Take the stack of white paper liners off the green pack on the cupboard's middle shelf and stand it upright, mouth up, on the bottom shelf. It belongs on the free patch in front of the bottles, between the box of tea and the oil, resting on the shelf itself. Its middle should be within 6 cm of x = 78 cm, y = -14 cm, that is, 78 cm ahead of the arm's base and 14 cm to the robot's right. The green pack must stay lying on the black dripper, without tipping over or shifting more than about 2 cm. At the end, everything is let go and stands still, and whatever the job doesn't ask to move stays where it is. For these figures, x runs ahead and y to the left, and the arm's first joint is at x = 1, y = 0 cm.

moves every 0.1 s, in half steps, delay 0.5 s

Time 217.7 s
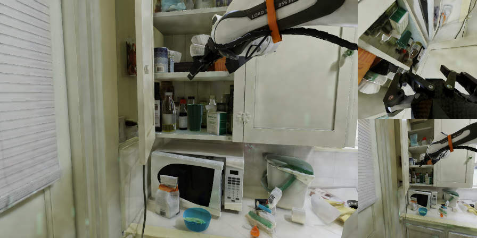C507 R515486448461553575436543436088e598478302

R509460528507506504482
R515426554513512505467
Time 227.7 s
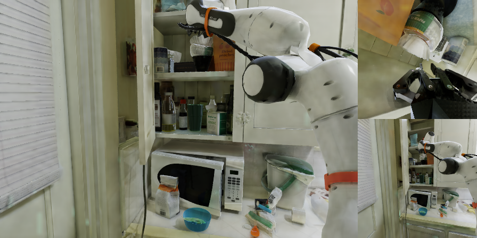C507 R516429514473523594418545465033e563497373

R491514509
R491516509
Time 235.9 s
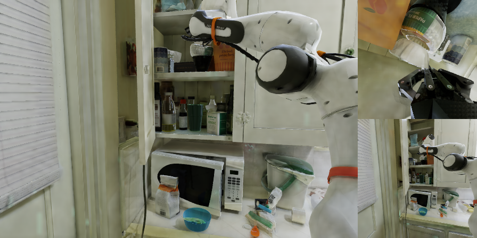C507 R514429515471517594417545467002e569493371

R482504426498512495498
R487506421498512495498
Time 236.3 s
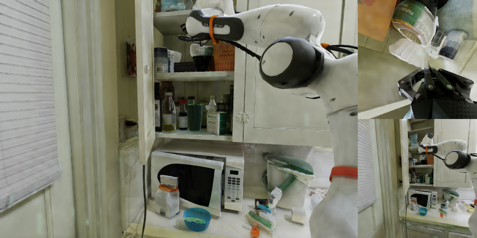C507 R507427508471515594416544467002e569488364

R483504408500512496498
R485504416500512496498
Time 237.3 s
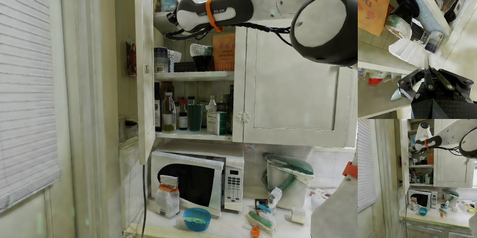C507 R496427481477516596415544472002e570477339

R512582486502506497498
R516584493504504497498
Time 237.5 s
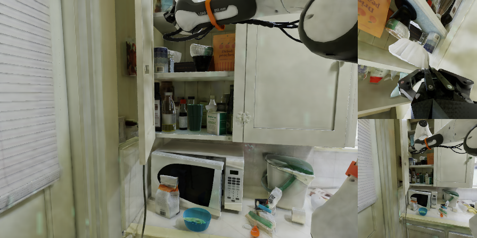C507 R494430476480517596414545474002e570476334

R516584493504504497498
R514580492504504497498
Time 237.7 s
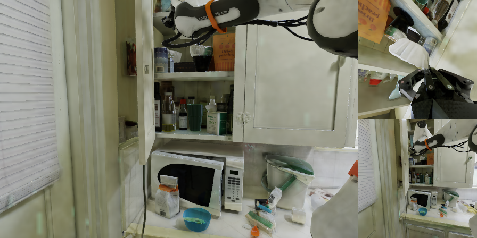C507 R493438473482519596414544475002e571475329

R510580490
R509580489
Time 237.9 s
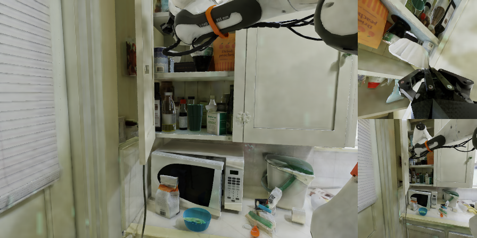C507 R493445472483521596414544475002e571475326

R504574489
R504576489
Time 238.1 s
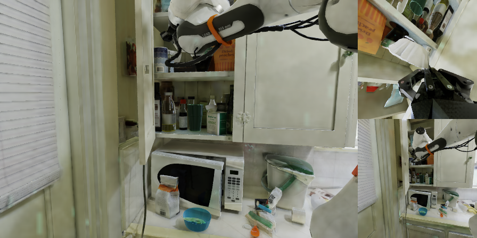C507 R493452472483521596414544475002e571475324

R503576490504502497498
R503572490e499500486
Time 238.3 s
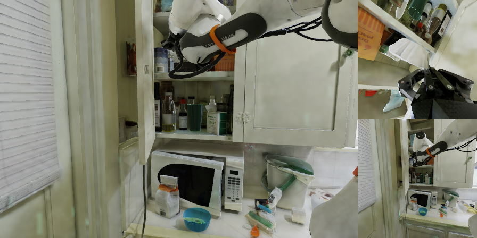C507 R494459473484522596414544476002e571475322

R500572491
R499572490
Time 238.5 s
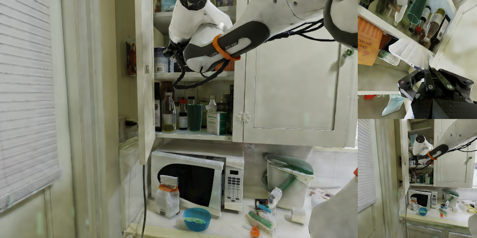C507 R494465473484522596414544476002e571475321

R498568492504500497498
R498570492
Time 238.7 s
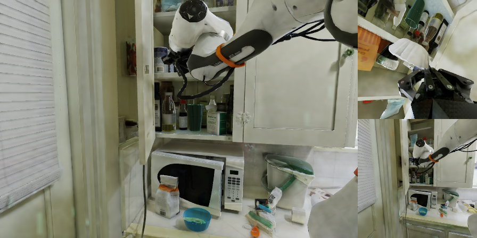C507 R494472473485522596413544476002e571475320

R497570494
R494566494
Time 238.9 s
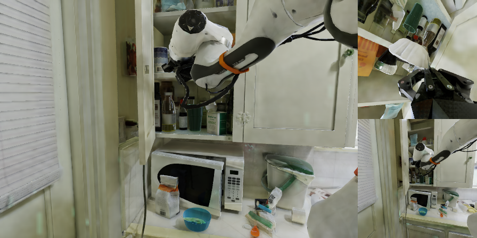C507 R495480472486523596413544477002e571475320

R493558496
R492546498503498499498
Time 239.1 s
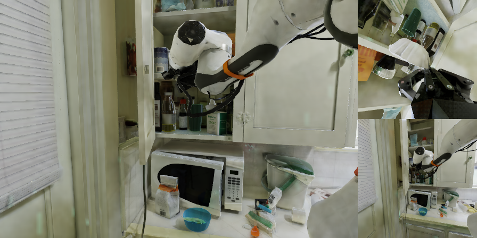C507 R495487472486523596413545477002e571475320

R490534501
R489524503
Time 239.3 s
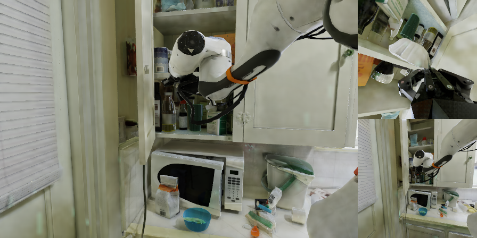C507 R495496472487524596414545477002e570475320

R488516505
R487502507505498498498
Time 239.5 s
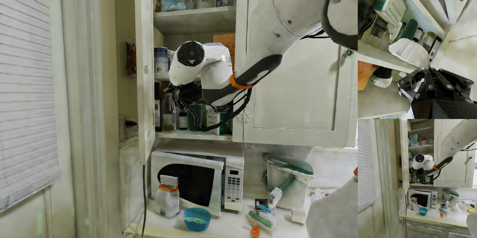C507 R496502471487524596414545478002e569475320

R487498507505498498498
R487494507507500499498
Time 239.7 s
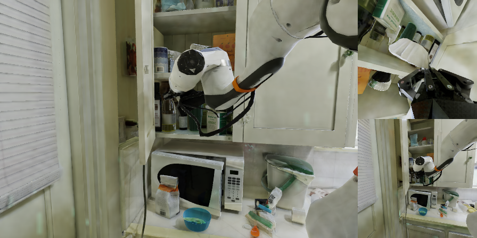C507 R496507471488525596413545477002e569475320

R487496507507500499498
R489498508507500499498
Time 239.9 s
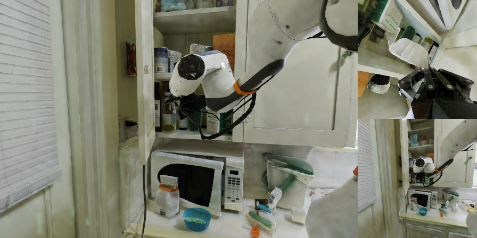C507 R496509471487525596414545477002e569475320

R488498509505500498498
R490496510505500498498
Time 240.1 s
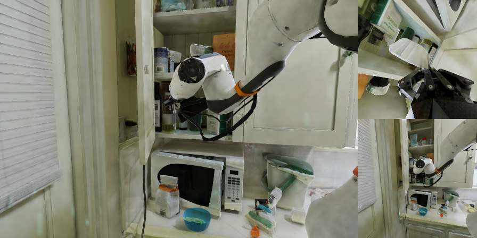C507 R496512471487525596414544477002e569475321

R488490509505500498498
R488484509508498498498
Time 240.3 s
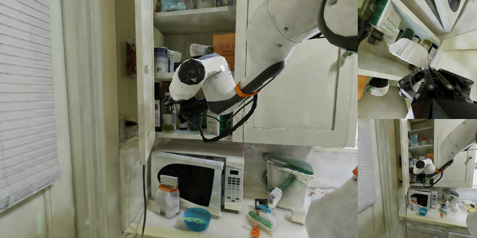C507 R496513470487525596413544477002e569475321

R488480509508498498498
R489478508508498498498
